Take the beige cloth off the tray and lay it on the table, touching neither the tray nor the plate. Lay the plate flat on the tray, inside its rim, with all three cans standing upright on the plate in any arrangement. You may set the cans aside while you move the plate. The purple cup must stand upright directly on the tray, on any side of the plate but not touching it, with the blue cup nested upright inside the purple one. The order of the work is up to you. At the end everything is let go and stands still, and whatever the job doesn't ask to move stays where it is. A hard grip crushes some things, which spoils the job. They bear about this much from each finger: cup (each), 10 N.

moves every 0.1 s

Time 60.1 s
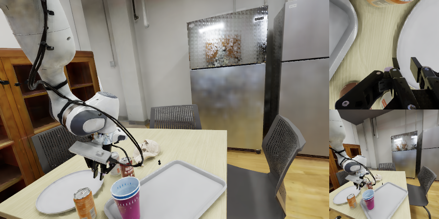C515 R418602399469595505407468520023e431451322

R498514506
R498508507
R498505507
R499505506
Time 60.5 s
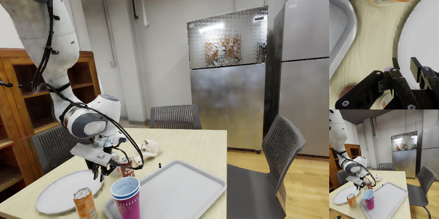C515 R418604400468594505408467520023e432452324

R499506505
R500506504
R500505503
R500504501
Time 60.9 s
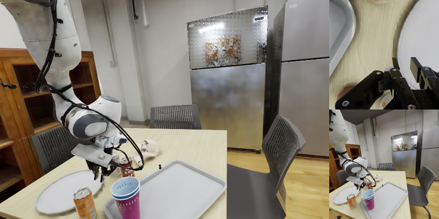C515 R418605401467594506408466520023e433453325

hold
hold
hold
hold
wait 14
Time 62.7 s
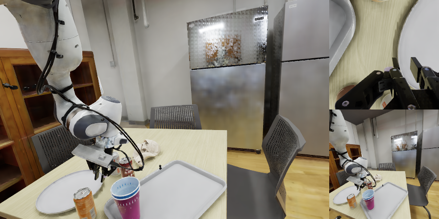C515 R418605401467594506408466520023e433454326

hold
R497509499
R495518500
R492528501
R489536502
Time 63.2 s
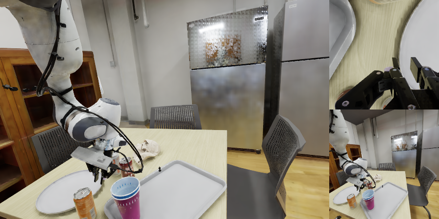C515 R417608400467594506408467520023e434455327

R489537503
R490533505
R492527508
R494522510
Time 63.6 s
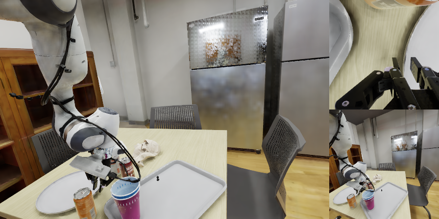C515 R415616399467594505408467520023e436459332

R495516510
R496512509
R497509508
R498508508
